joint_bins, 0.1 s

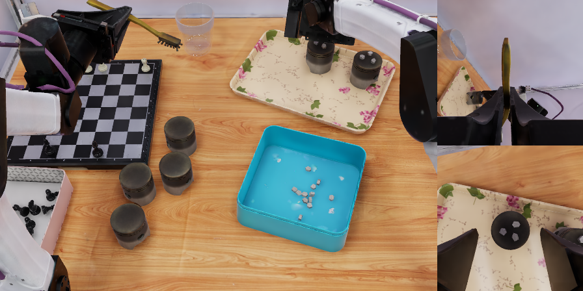R joints 25 136 117 -25 28 24, 579 -115 96, 77 -16 -61, -20 -98 1, 78. L joints 1 90 41 50 13 -81, 462 243 232, 98 -20 1, -4 -15 99, 7. Camera -245 9 765, 62 8 -78, 6 -100 -5

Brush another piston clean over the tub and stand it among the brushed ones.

128 128 128 128 128 128 232 128 128 128 128 128 128 0
